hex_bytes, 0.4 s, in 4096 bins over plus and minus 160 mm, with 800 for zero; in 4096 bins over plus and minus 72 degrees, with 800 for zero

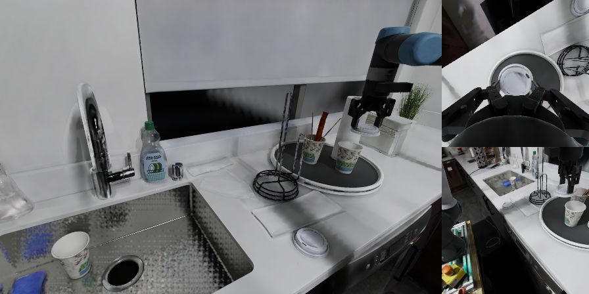R 521 223 720, 4 100 2, -100 5 -4, 71. Camera 459, 1 41 91, 100 -4 0

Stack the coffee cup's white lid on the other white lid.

89A8157468008008002E5
